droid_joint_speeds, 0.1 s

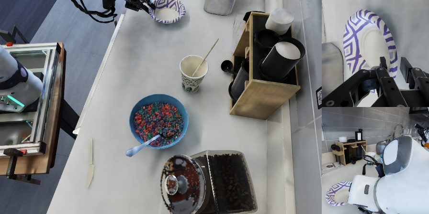R joints 0 21 40 -132 -101 133 43, 512 300 32, 73 -16 -67, -65 14 -75, 28. Camera 512 -469 651, 2 45 -90, 100 -7 -1

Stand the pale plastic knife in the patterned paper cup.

[-0.02, -0.39, 0.16, -0.23, 0.33, 0.08, -0.08, 0.69]
